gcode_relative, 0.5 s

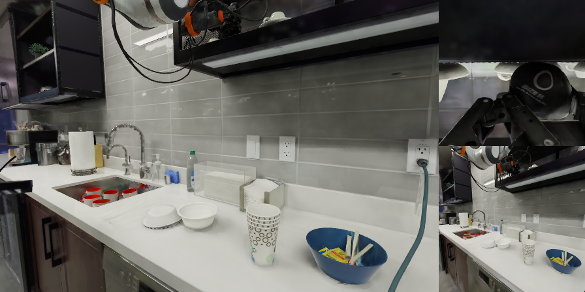R 702 54 690, 97 11 -22, -11 99 0, 52. Camera 103 -424 372, 74 67 -10, 67 -74 -1

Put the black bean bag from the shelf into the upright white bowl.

G91 G1 X-86.3 Y-2.8 Z15.6 A-0.2 B1.4 C-0.3 S11.5
